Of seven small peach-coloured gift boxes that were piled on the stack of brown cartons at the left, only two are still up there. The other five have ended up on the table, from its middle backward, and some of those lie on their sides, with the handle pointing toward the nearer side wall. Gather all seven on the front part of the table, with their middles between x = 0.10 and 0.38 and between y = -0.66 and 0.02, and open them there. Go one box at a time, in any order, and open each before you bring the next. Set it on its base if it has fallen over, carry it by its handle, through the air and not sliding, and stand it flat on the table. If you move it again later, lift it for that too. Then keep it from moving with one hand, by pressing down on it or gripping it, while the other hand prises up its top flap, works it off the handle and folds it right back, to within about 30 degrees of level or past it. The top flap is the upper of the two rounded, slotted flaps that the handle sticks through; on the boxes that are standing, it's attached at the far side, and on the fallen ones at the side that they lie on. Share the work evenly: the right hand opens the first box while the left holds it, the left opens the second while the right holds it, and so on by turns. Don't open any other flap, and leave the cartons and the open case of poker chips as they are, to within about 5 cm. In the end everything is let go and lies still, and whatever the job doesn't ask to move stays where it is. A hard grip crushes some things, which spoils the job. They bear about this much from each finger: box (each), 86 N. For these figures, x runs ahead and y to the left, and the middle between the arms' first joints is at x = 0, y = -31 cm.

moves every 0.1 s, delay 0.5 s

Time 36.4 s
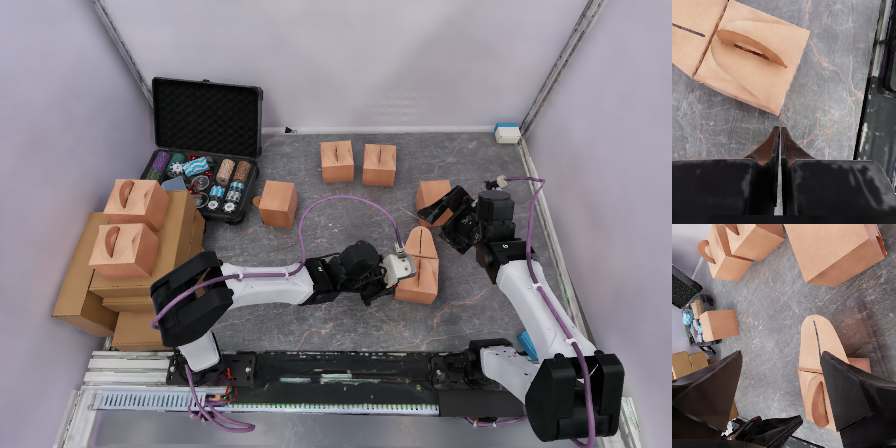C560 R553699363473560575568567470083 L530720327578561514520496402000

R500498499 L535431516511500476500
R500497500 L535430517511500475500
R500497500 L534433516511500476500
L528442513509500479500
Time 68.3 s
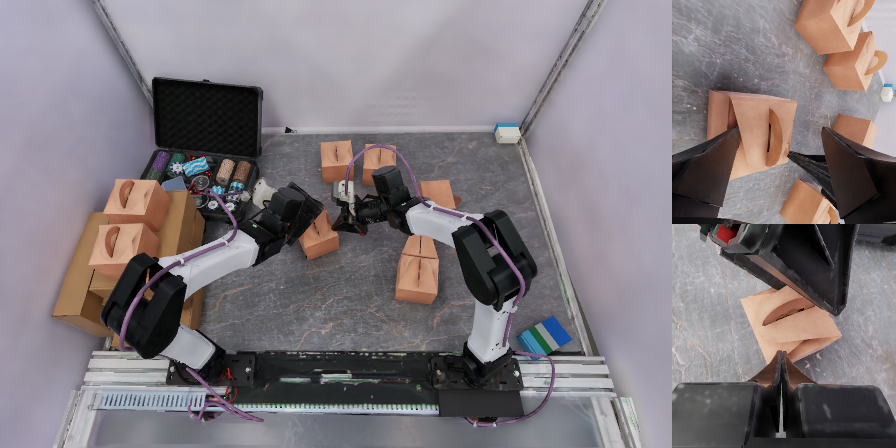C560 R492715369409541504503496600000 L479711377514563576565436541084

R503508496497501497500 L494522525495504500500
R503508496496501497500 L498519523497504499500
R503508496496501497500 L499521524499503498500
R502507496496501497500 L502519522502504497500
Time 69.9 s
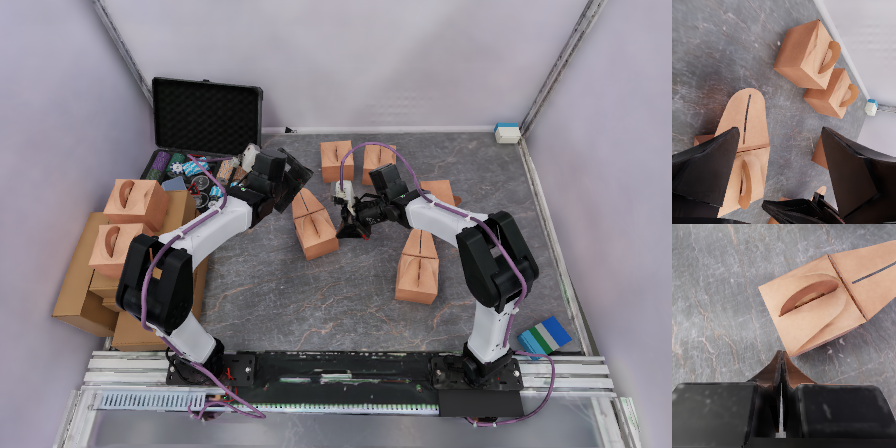C560 R496716363414551496504514599000 L473702395515563577564435541084

R488443519518500511500 L502497500
R487444520518500511500
R487444520518500511500
R487444520518500511500
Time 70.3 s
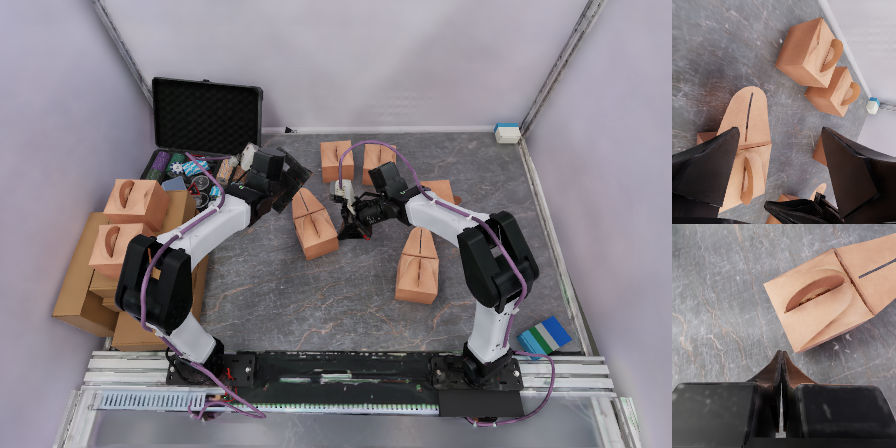C560 R496715362415553495504516599000 L473702395516564575564435541084

R488447518517500511500
R490459514514500509500
R493478509508500506500
R496495505503499503500
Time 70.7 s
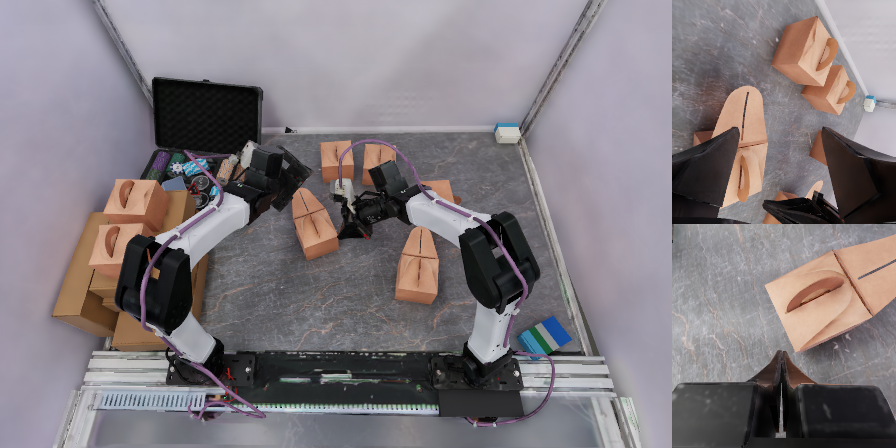C560 R496713362415553496504515599000 L473701395518564575563434541084

R498504502
R499506500
R499507500
R500507499
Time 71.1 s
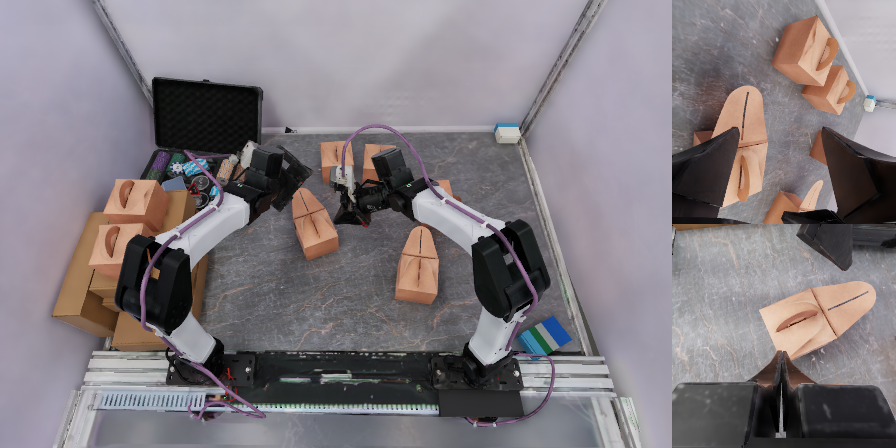C560 R493699367411545503504501600000 L473701395518564575563434541084

R500507499
R500504499
hold
hold
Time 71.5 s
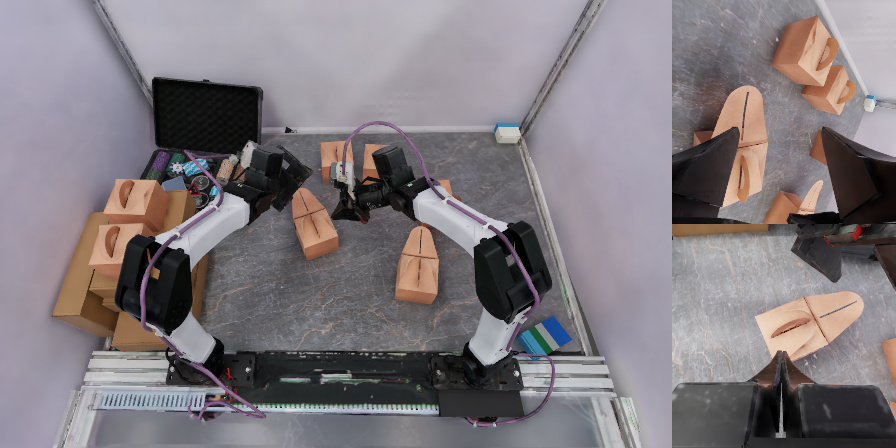C560 R493699367410544504504499600000 L473701395518564575563434541084

hold
R501501503500503499514 L501499499502501501492
R501501506500505500507 L501498497503503502492
R502501514500510500507 L504498491505507504486
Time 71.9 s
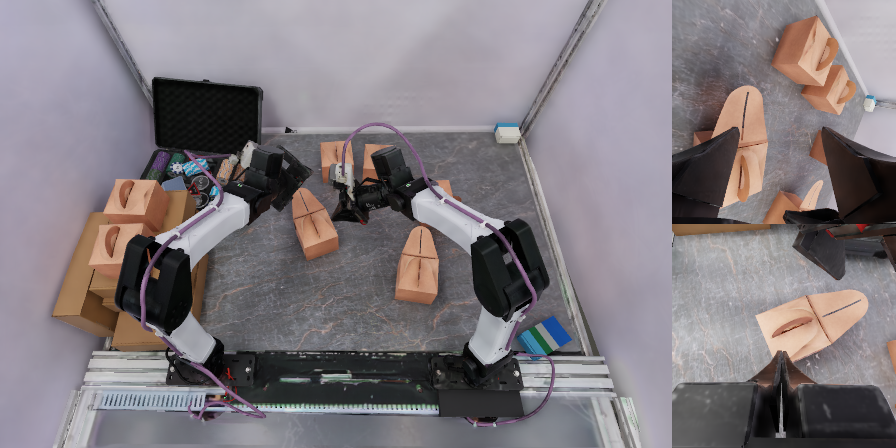C560 R493700367410544503503501600000 L473701395518564575563434541084

R502502522500515500500 L505498486507510506492
R504505531500521499505 L508500478509515509486
R505508537500526499505 L511501474510519511491
R507511542499530498508 L514501472511522513486
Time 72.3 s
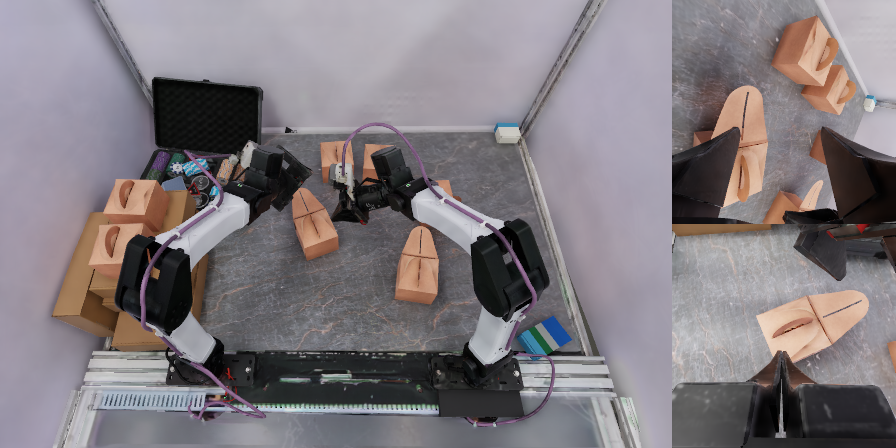C560 R492700367410544503503501600009 L473701395518564575564434541077

R508512545499532499505 L515500472512523513492
R508511546499533499507 L515500472512524513486
R507509546500533499500 L515502472512524513491
R507507546501533500507 L515502472512525513486
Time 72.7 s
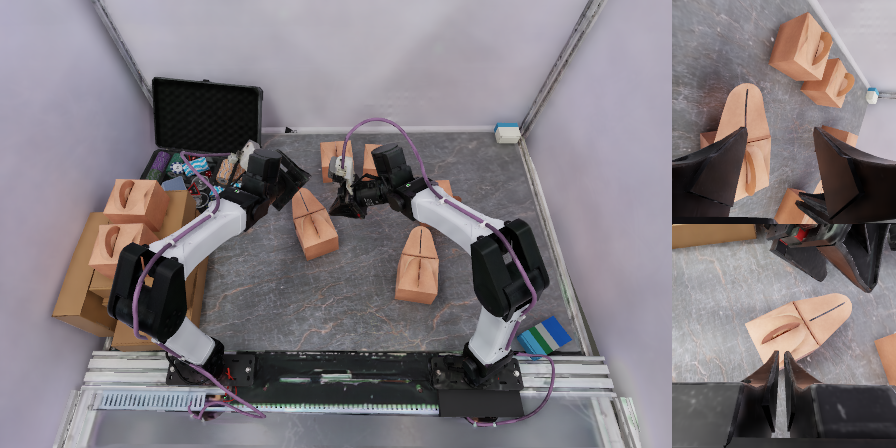C560 R492698373410542514515500599009 L473699390521559578571436529061

R506504546501533500500 L515503472512525514492
R506498549503534501507 L516503471512525514486
R506492551504534502500 L516503470512525514491
R507490551505535502507 L516503470512525513486
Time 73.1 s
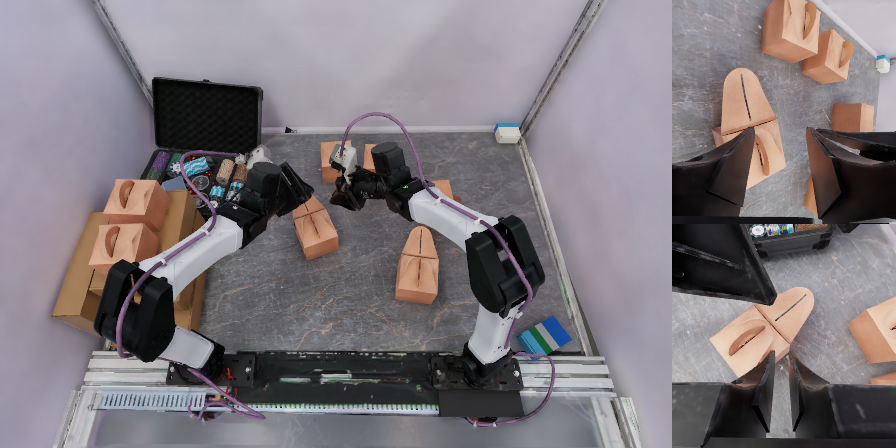C560 R493701385417543536540501592017 L476697383530553579582443507046

R508491550505535502505 L515504470512525513491
R509492549504535501507 L515504470512525514486
R511493548504535501500 L515505469511525514491
R512493547504535501507 L515506469511525514488
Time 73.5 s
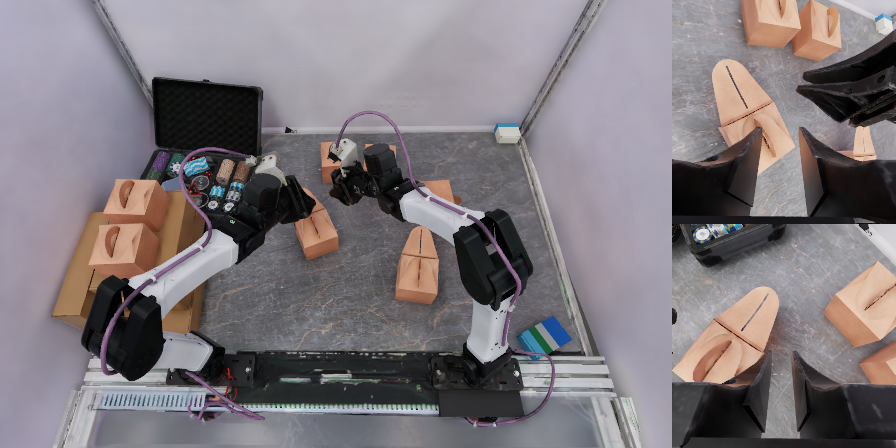C560 R493704394428546552559501581023 L479695376539549578587453486033

R515496544503535501505 L514508468511525514493
R515499530501528500500 L509512475507519511495
R515500526501526500500 L509513476505518511492
R515500522500524499500 L508514478504516510493
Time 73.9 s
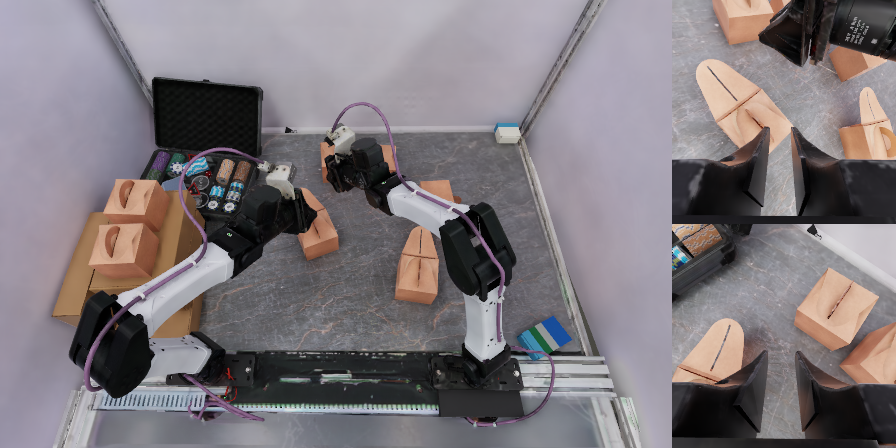C560 R493704407444544570578500562030 L483693368550545574586467462018

R513497524501524500500 L508515477503516511500
R512499518501520499500 L506516479501513509500
R513501513500518498500 L504517481500512508500
R513501511500516498500 L504517483500511507500
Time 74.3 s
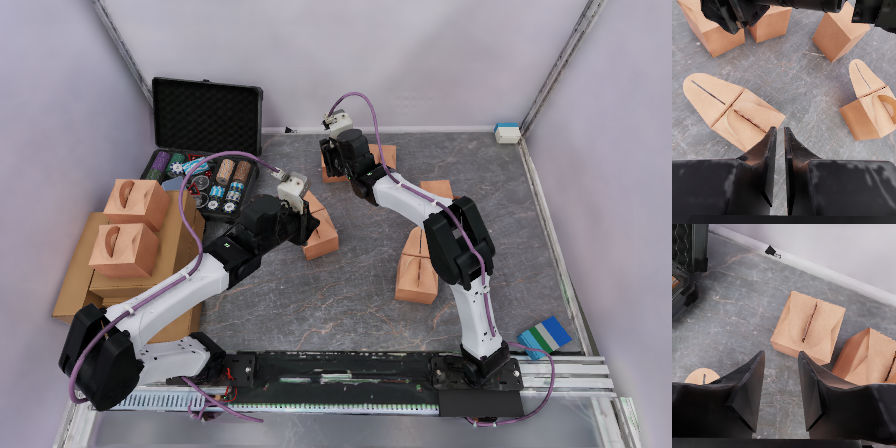C560 R494704419464541584592500540036 L486690361560541569579483441002

R512499511501515499500 L504517483500511507500
R512499511501515499500 L505518482499510507500
R511500508501514499500 L504518483498509506500
R510500509501514498500 L504518484498509506500
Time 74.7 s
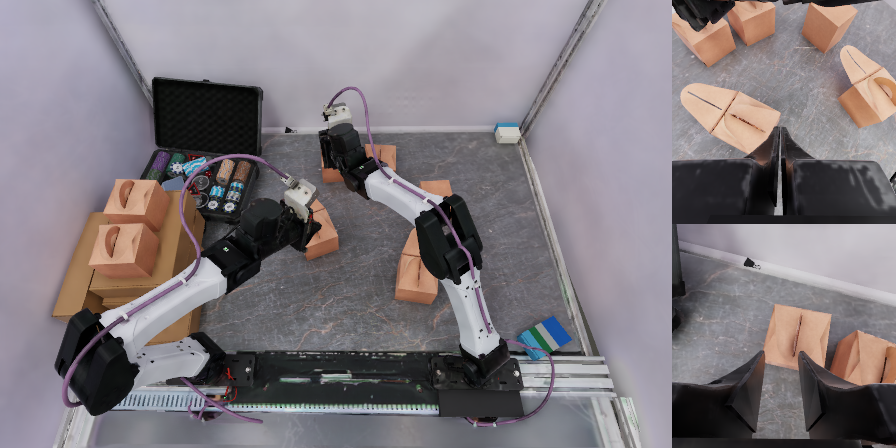C560 R494703425476541588596500526036 L488689357564541565573492433000

R510500508501513498500 L503518484498509506500
R509499506501511498500 L503518486498507506500
R510499503501510498500 L503517487497506505500
R510499501501508498500 L502518489496505504500
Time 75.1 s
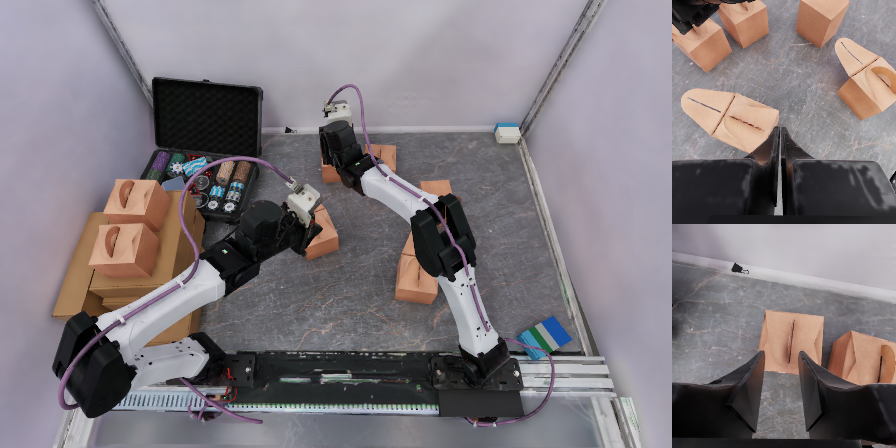C560 R495703429483541590598500518036 L489689355567541562569497428000

R509498501501507498500 L500517491496504503500
R508498501501507499500 L500516492496503503500
R508497501501507499500 L501516492496503502500
R507498501501506499500 L501515493496503502500
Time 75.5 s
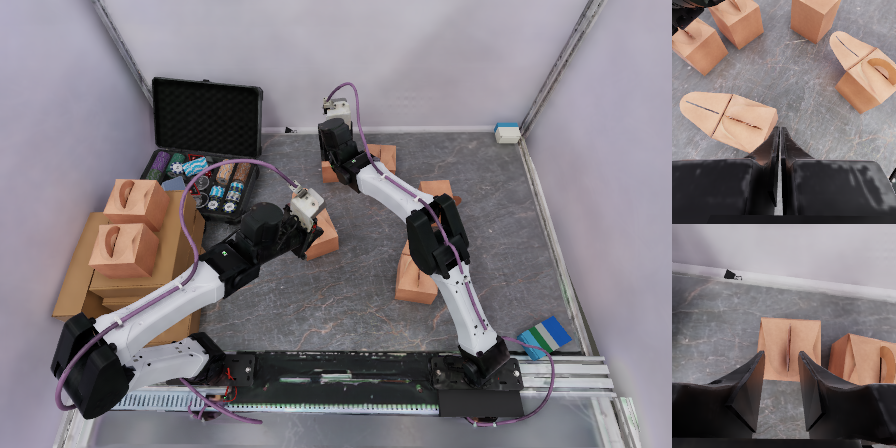C560 R495704431488541591599500513036 L490689353568542560566501425000

R506499500501504499500 L501511495497502501500
R504500500501503499500 L501507497
R502501500 L501503499
L501502500
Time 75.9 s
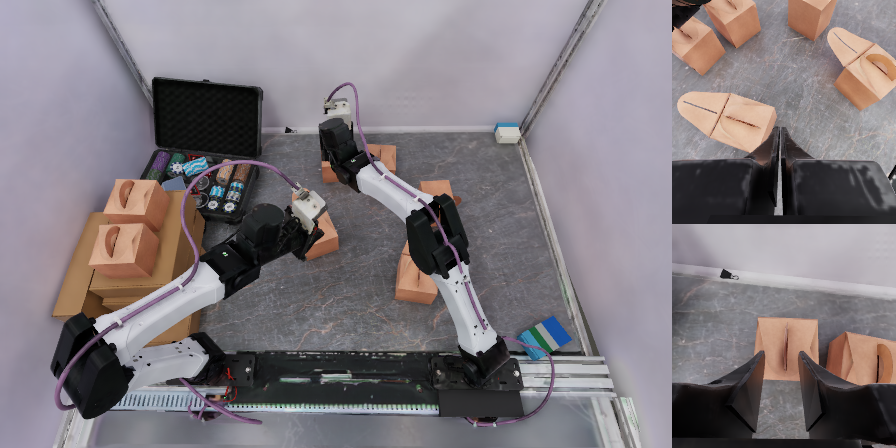C560 R496704431490541591599500511036 L490690352568543559565501424000

hold
hold
hold
R497507503500499500496
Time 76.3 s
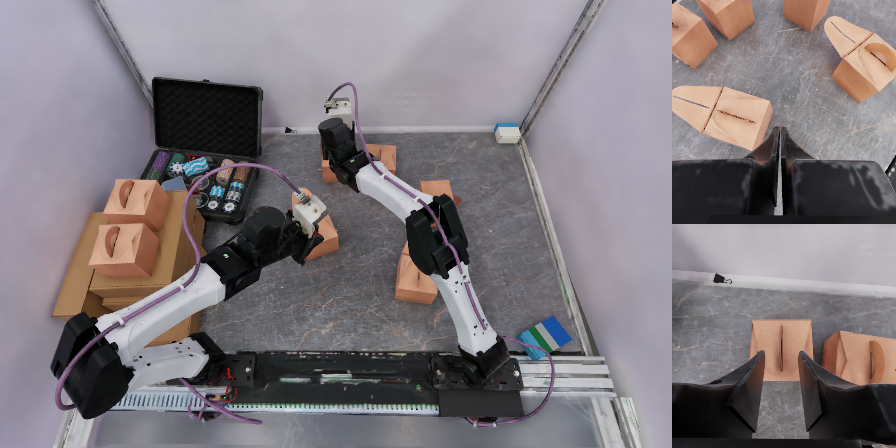C560 R497703431495540592600498506036 L489693351569545557564500423000

R496514507
R495523510500499500492
R494527513500499501495
R495517516501499501494
R496504519503499502500
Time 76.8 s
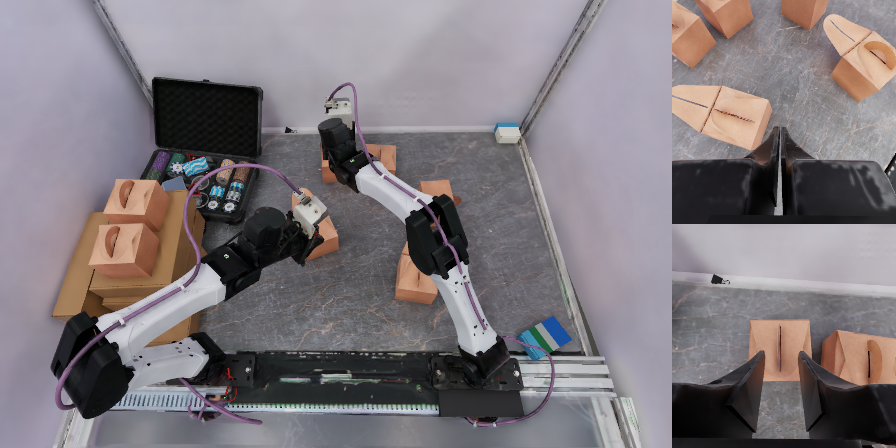C560 R497703431495540592600498506036 L490694350569545556563500423000

R497492519504499503500
R499492516502499502500
R500494511501499501491
R503497508500499501491
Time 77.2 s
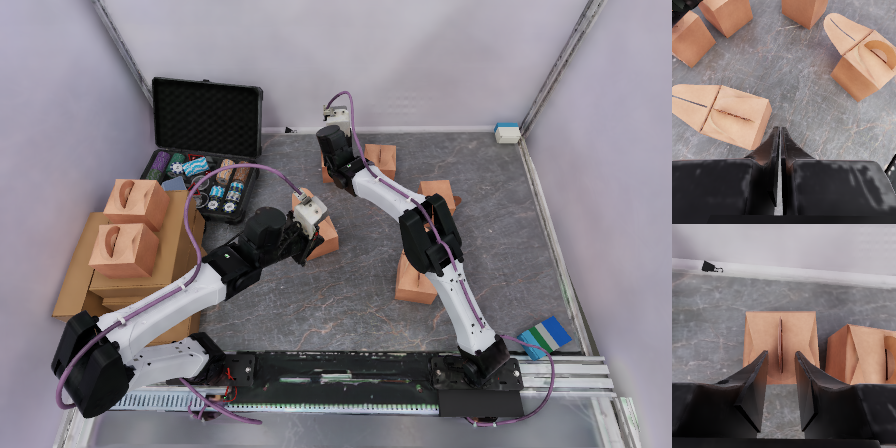C560 R497713432496543590600496506028 L490694350569546556563500423000

R505500504499499500475
R505501503499499500481
R504501503499498500489
R504502503
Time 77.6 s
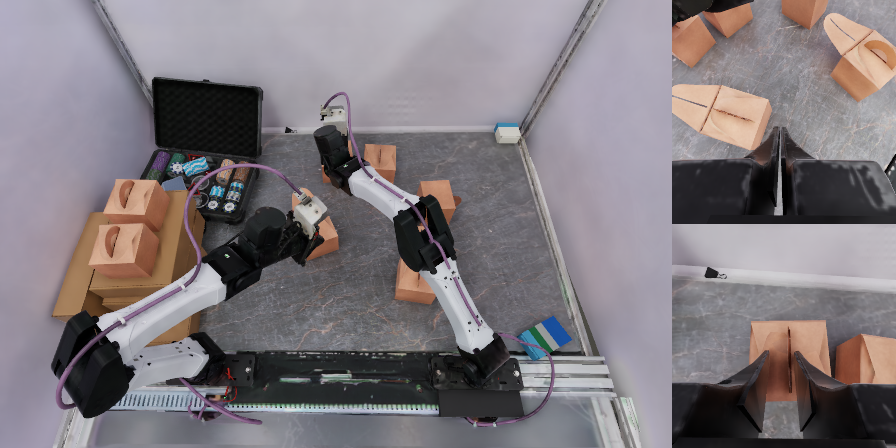C560 R494713436495539592600498506024 L490694350569546556563500423000

R504495503
R504488503
R504476503
R504464503
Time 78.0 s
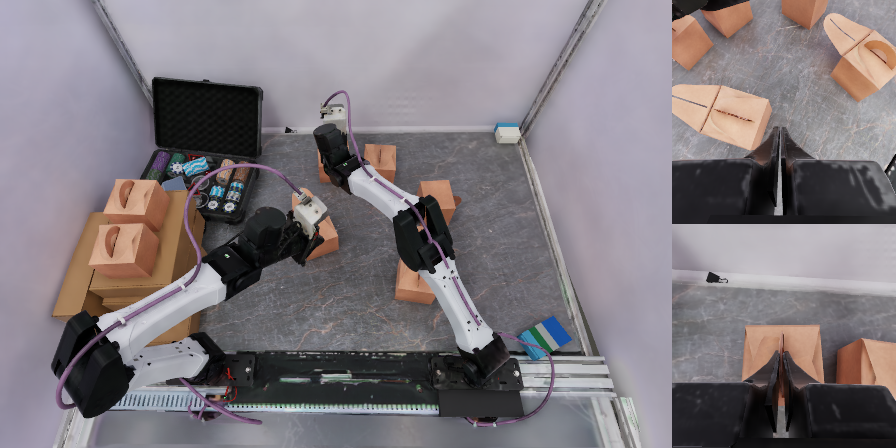C560 R494713437495539592600499506004 L490694350569546556563500423000

R503462504
R504466503
R505482502
R505495501
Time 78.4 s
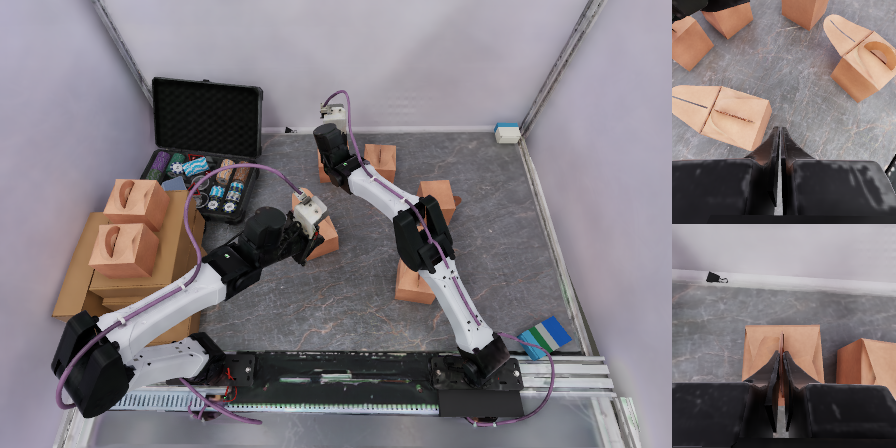C560 R494713437495540592600498506004 L490694351569545556563500423000

R505499501
R504497503
R503494503
R503493504
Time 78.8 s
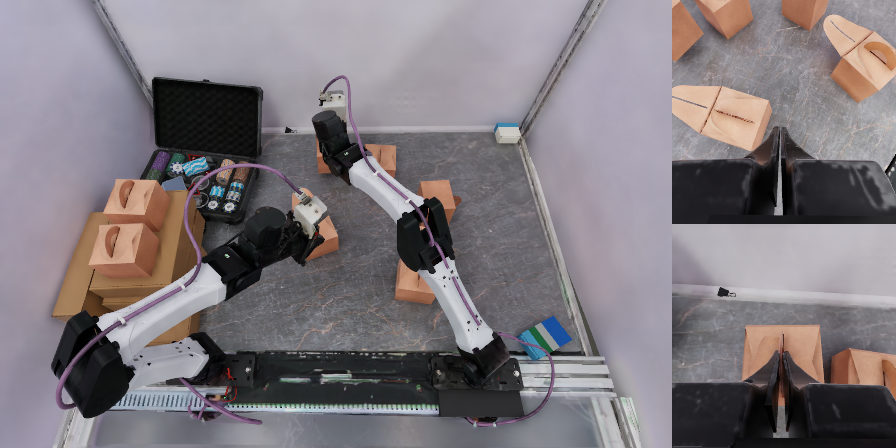C560 R494701437495538592600499506004 L490694351569545556563500423000

R503492504
R502492503
R500494502
R498496500
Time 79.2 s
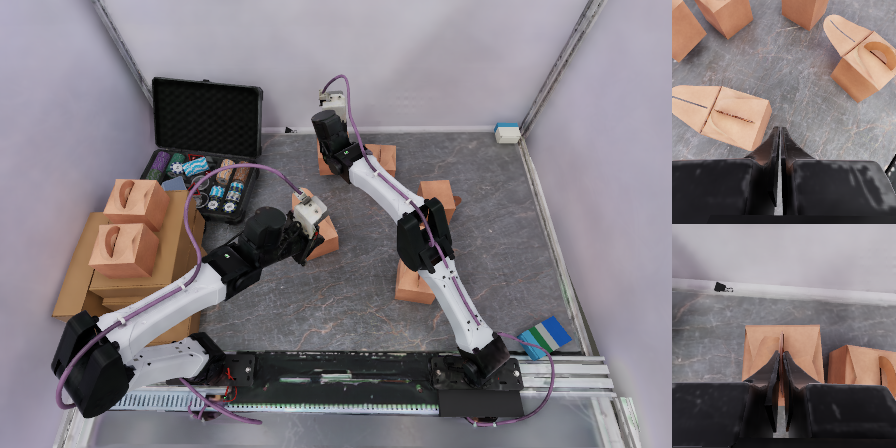C560 R494703437495541591600498506004 L490694351569545556563500423000

R498498499
hold
R499501499
hold
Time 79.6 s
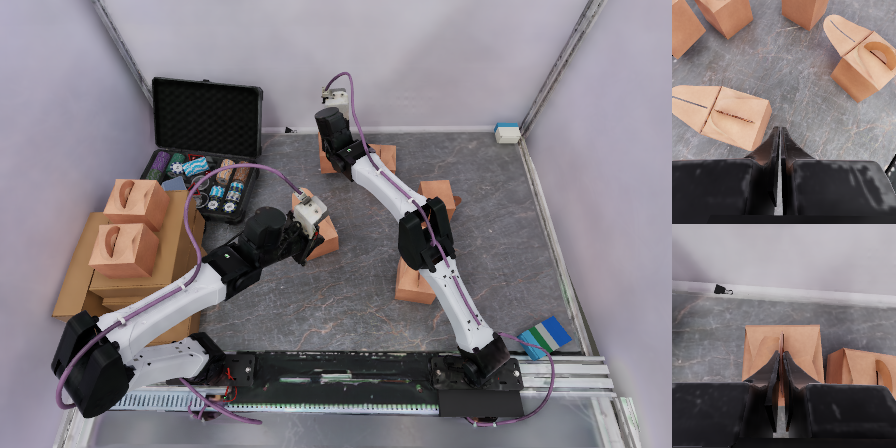C560 R495702438494541591600499507004 L490694351569545556563500423000

hold
hold
hold
hold
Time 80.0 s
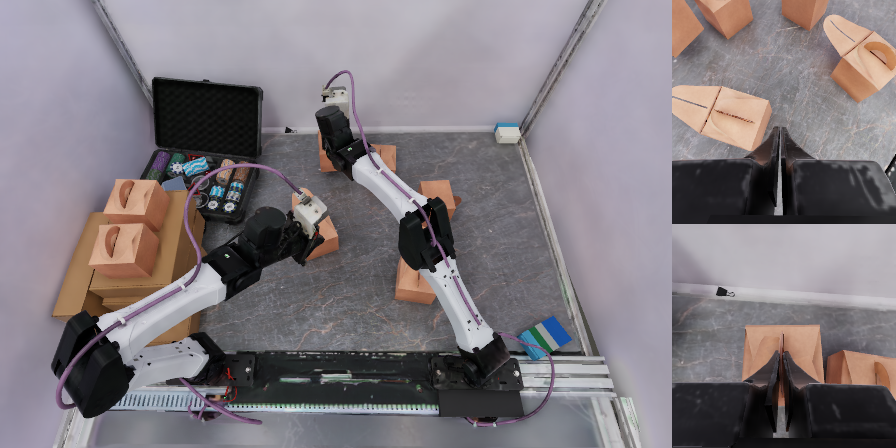C560 R495701438494540591600499507004 L490694351569545556563500423000

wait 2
R501495498
R502489497
R503476491500502499496
R505461486
R504460488
R505455477503502501496
R506447468504503502496
R506442463505503503496
R505440460507503505496
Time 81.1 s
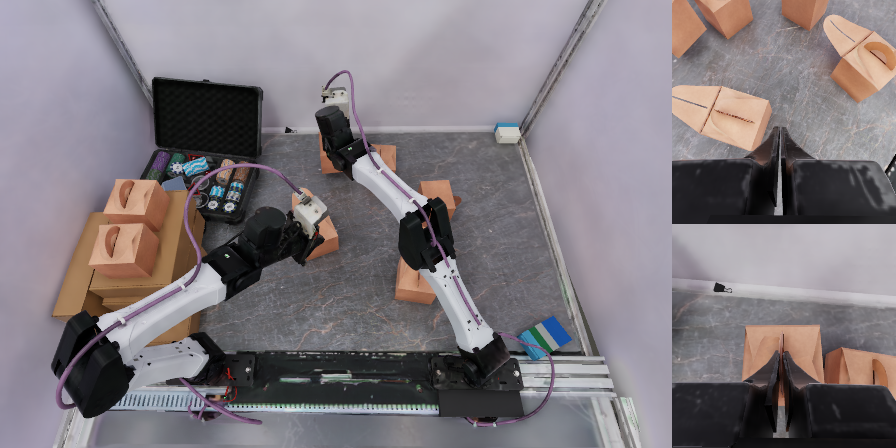C560 R496701437494542591600498507004 L490694351569545556563500423000

R506450457507504505496
R509465454505505504496
R506474467505505504496
R505474467506505505496
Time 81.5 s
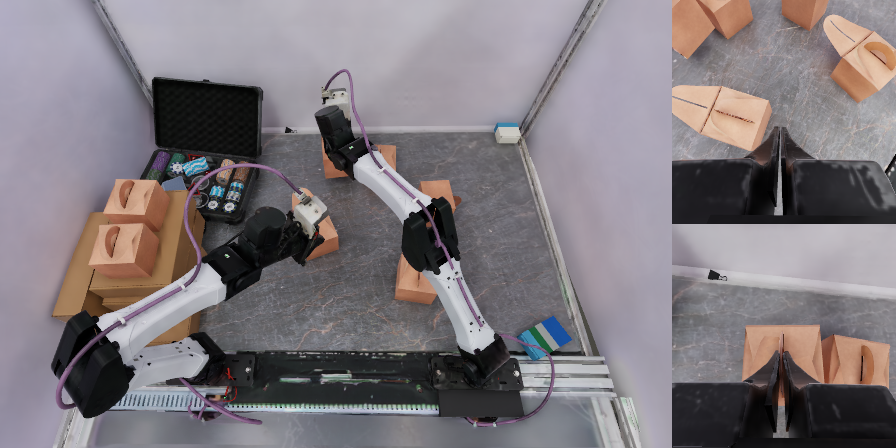C560 R497699431496546589600494508004 L490694351569545556563500423000

R507474465506505506496
R510475457505505505496
R508471465506504505496
R507468465507505506496
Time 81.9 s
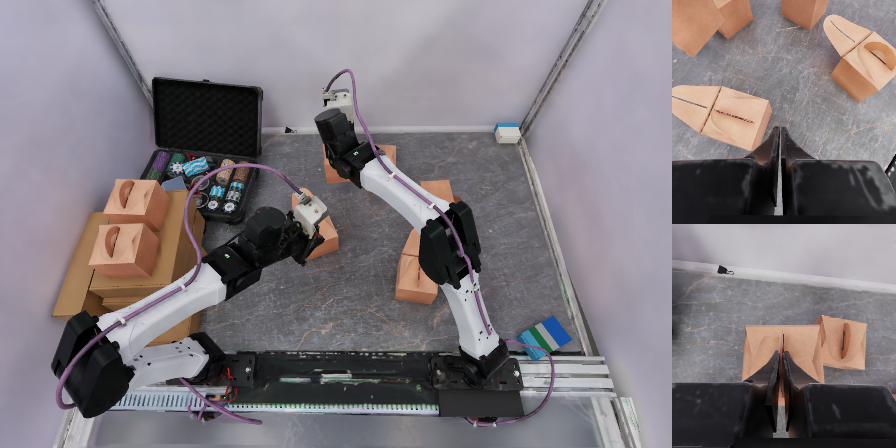C560 R499689418496545589600494508004 L490694351569545556563500423000

R510473464506505506496
R514481456505506504496
R511484466504505504496
R513485466505505505496
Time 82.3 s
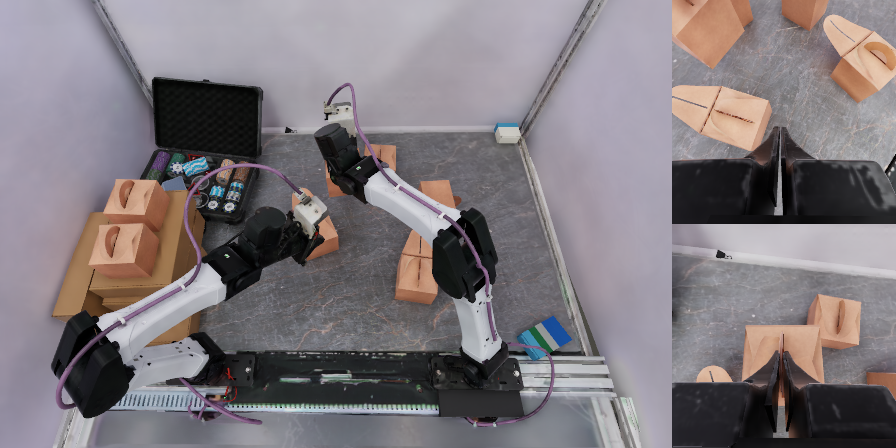C560 R500688407497546589600493507004 L490694351569545556563500423000

R517490467505506505496
R524498459503506503496
R524501458504505503496
R525503461505505504496
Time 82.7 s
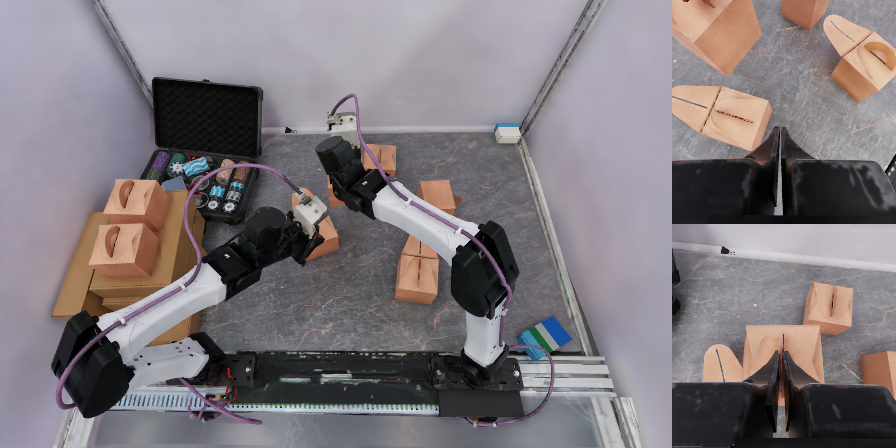C560 R502684396497544590600494506004 L490694351569545556563500423000

R527507465505506505496
R524516474504506505496
R521524481504506505496
R515522488504506504496
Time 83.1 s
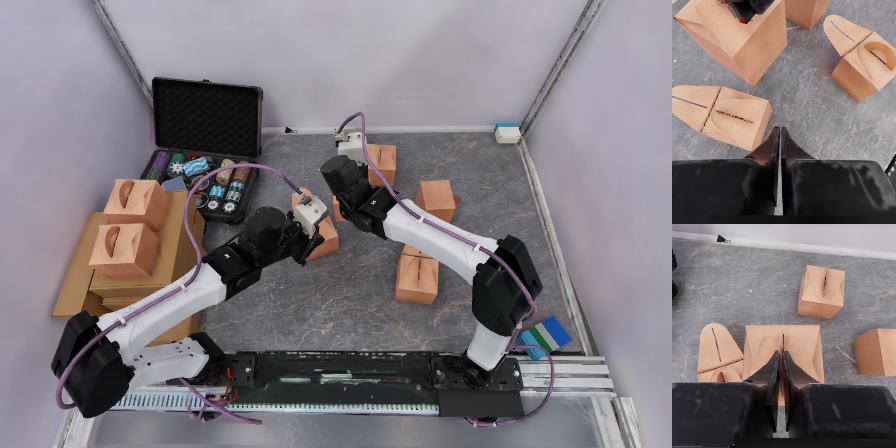C560 R506685385498543590600494505004 L490694351569545556563500423000

R509528496504505504496
R504528503505505505496
R502526507505505505496
R502531508504505504496
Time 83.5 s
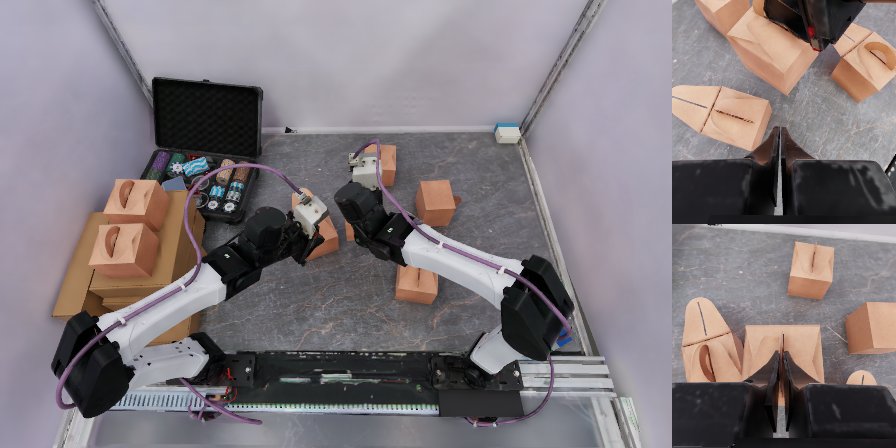C560 R514691373499543590600494504004 L490694351569545556563500423000

R502533509504505503496
R502528506504504503496
R504522505503504503496
R505512504503504503496
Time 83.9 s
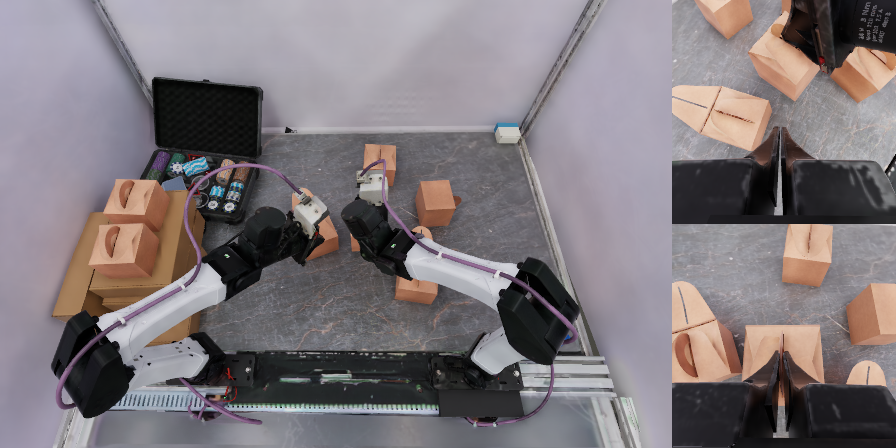C560 R516700372500542591600495503004 L490694351569545556563500423000

R505505504503504503496
R505504503503504502496
R506505501502504501496
R508507500501504500522
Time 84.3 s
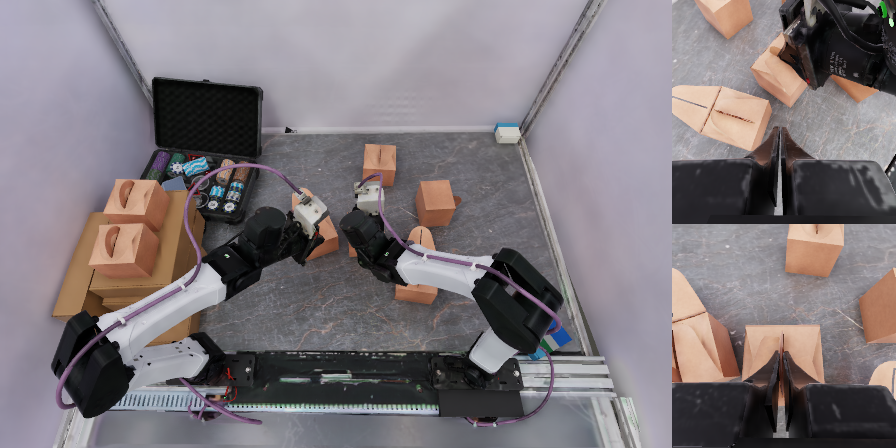C560 R515711373499542591600496503004 L490694351569545556563500423000

R508506499501504499522
R508506499500504499520
R508507499500503499500
R506506499
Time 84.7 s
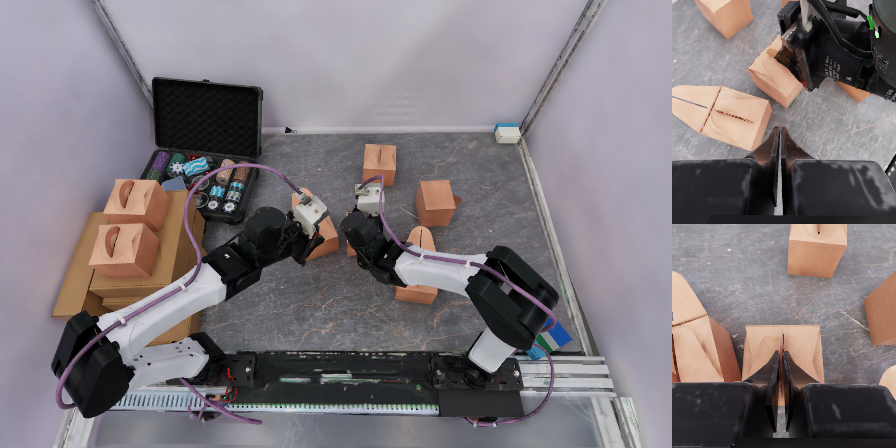C560 R514711374499540592600498502004 L490694351569545556563500423000

R504505499
R502502500
R500497500498500503524
R501494501496500506524
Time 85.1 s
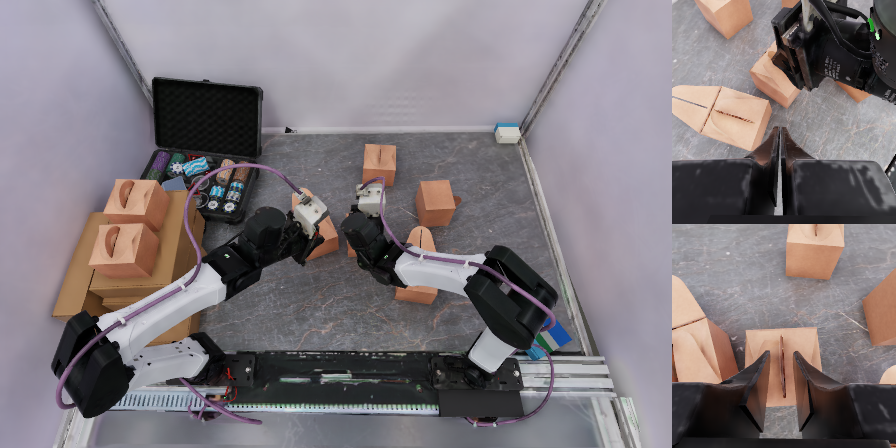C560 R515711374500539592600498500025 L490694351569545556563500423000

R502489501492499511531
R500482501489497517515
R497475501487495522516 L503503503
R493472501487494526507 L506506505
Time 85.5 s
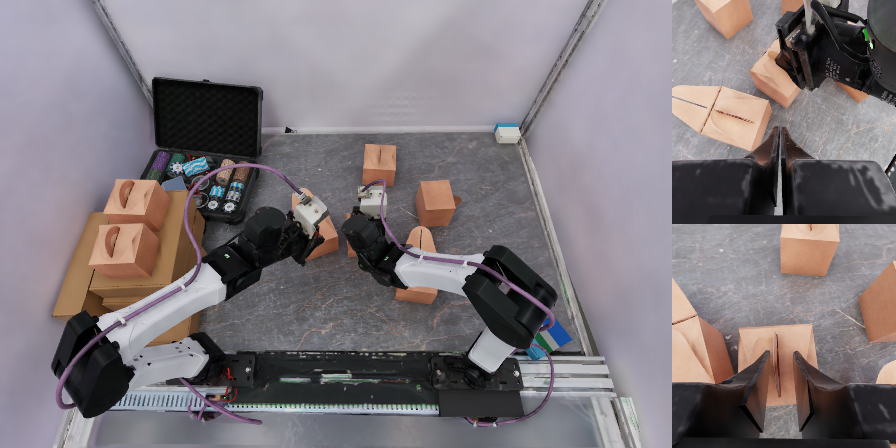C560 R516712374502539592600498499031 L490694351569545556563500423000

R491478498486493526511 L514512511
R491486495484492525507 L520516517
R490488494484492524511 L526520522
R489485494486492524507 L529518526502499498500
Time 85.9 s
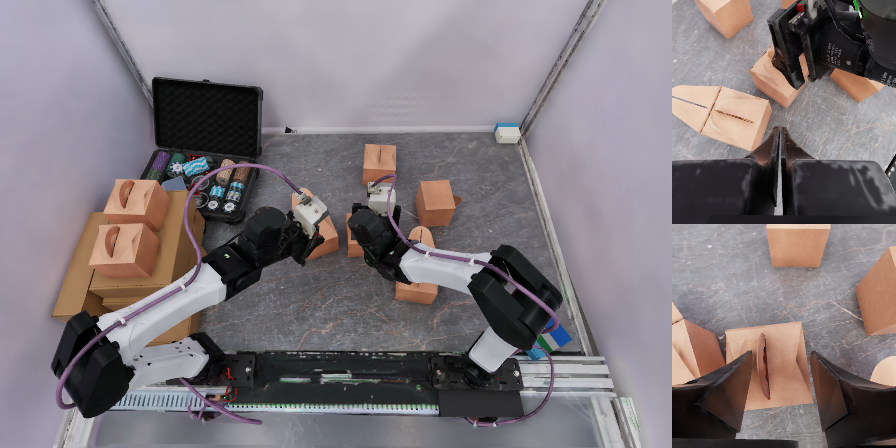C560 R520713375503545589600505495062 L490694351569545556563500423000

R487482494489492521505 L526509525504499497500
R486480494491492520505 L525503524505499496500
R486479495492493519505 L521499521506499495500
R487479496493493518500 L519500519505499496500
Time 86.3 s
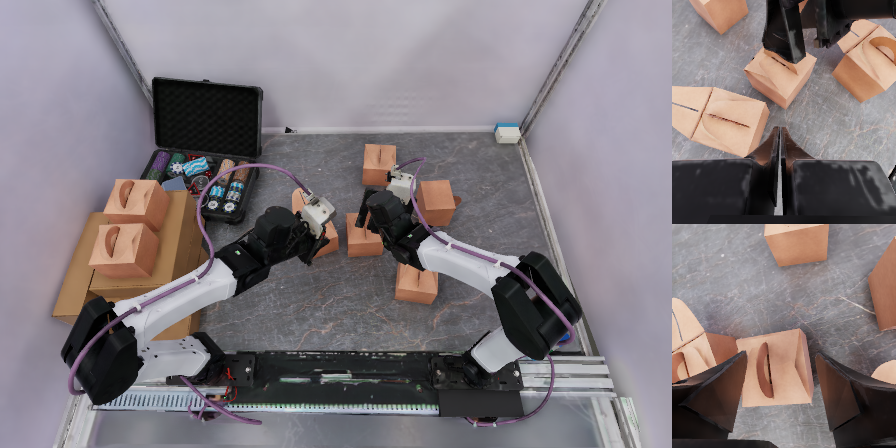C560 R522709377492554584596526492074 L493700353568549554563499422000

R488478497495494516500 L516501516504499496500
R488478496497493512500 L511497512503499497500
R487479496497493513500 L510496511503499497500
R488480497497494513500 L509495510503499497500
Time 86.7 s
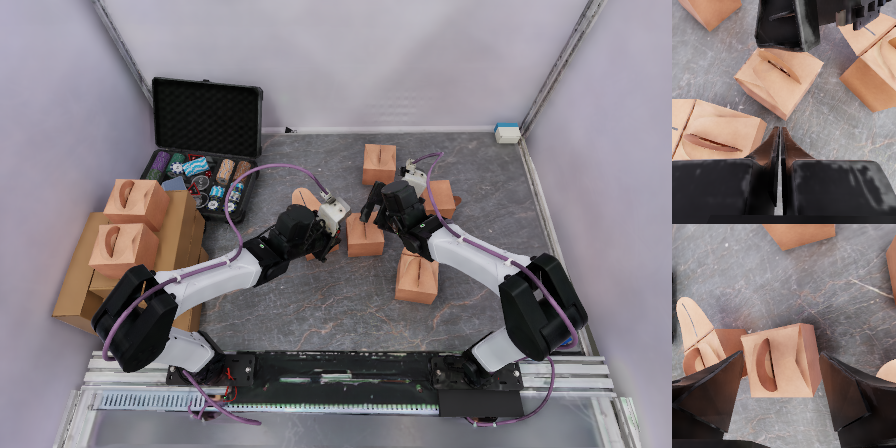C560 R523710377481562576590542488083 L501708359568550554562499422000

R489482497497494514500 L509498510503499497500
R489483497496494514500 L508501508502499498500
R488484497497494513500 L507500507
R488486497497494513500 L506499507
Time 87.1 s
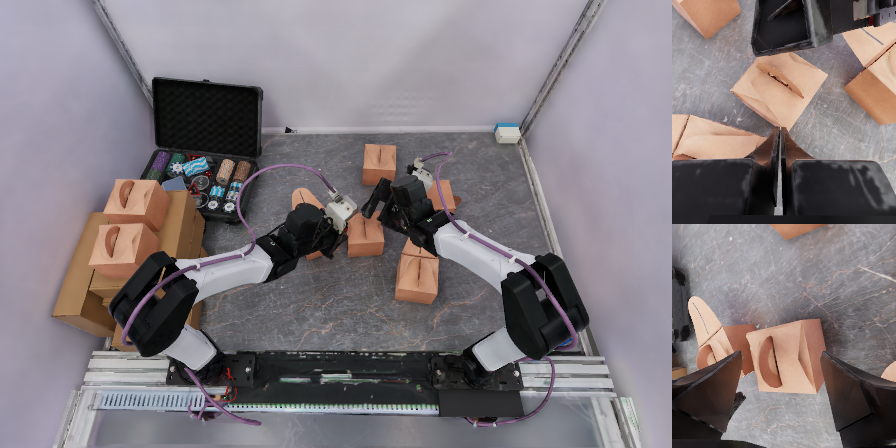C560 R523710376474565572586550485083 L504711361569549554562499422000

R488489496496494513500 L506498508502499498500
R488489497497494511500 L505497507502499498500
R488490497499495509500 L504497506
R488491497500495506500 L503495505
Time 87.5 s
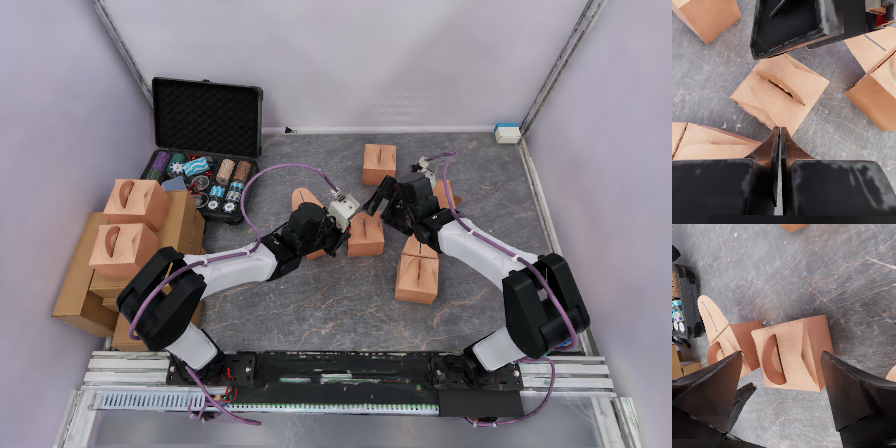C560 R523709377468565569580557483083 L506713363569548554562499422000

R489491497501495505500 L503494505
R490492497501495504500 L502495504
R490492497501495504500 L502495504
R492493497501495503500 L502496504
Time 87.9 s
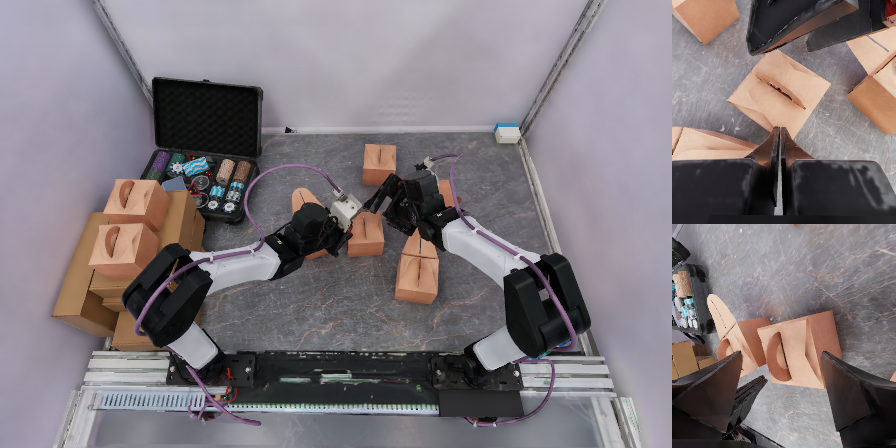C560 R523709376464565567576562481083 L507713364569548555562499422000

R494494498501496502500 L501498503
R497495500
R498495501
R500496502
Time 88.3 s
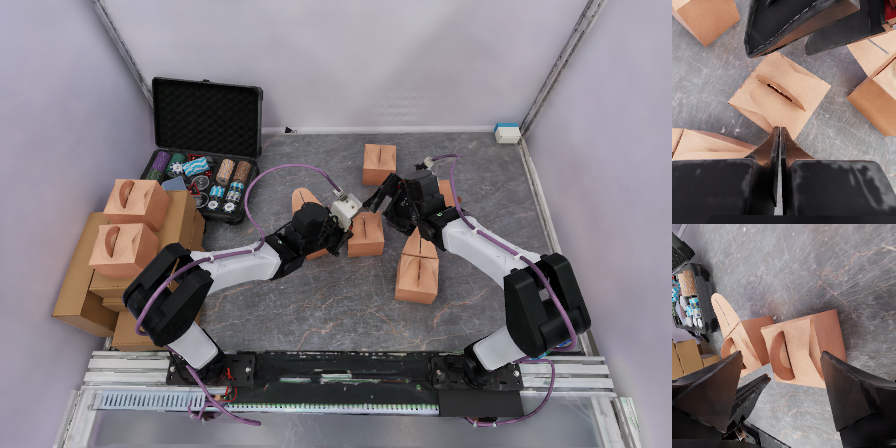C560 R522708376462565566575564481083 L507713364569547555562499422000

R500496502
R500496502
R500496502
R500496502
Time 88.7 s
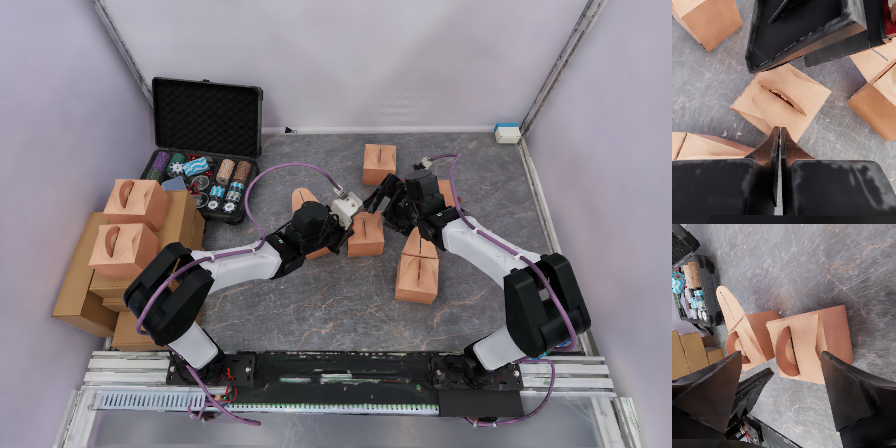C560 R520707375458564564574566483083 L508712365569545556563500422000

R501496502
R500498501
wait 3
R498500500501498501500 L500503497500499500500
R495501499502495501500 L499505496501497500500
